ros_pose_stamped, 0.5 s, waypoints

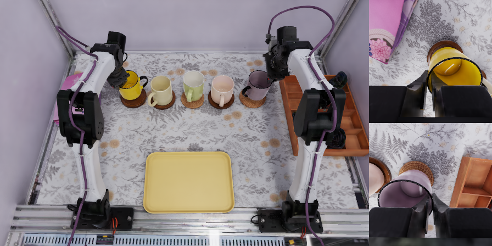R 509 -287 110, 46 6 -89, 13 -99 0, 6. L 474 300 113, 36 29 -89, 64 -77 0, 6. Camera -187 14 954, 51 3 -86, 2 -100 -2
right_pose: {position: {x: 0.5091, y: -0.2872, z: 0.1101}, orientation: {x: -0.969, y: -0.064, z: -0.237, w: 0.017}}
right_gripper: {position: 0.0058}
left_pose: {position: {x: 0.4744, y: 0.3001, z: 0.1125}, orientation: {x: -0.913, y: -0.331, z: -0.224, w: 0.080}}
left_gripper: {position: 0.0058}

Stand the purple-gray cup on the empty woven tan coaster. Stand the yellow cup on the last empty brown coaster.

right_pose: {position: {x: 0.5131, y: -0.2872, z: 0.0801}, orientation: {x: -0.970, y: -0.066, z: -0.232, w: 0.017}}
right_gripper: {position: 0.0000}
left_pose: {position: {x: 0.4764, y: 0.2981, z: 0.0825}, orientation: {x: -0.914, y: -0.331, z: -0.217, w: 0.085}}
left_gripper: {position: 0.0000}
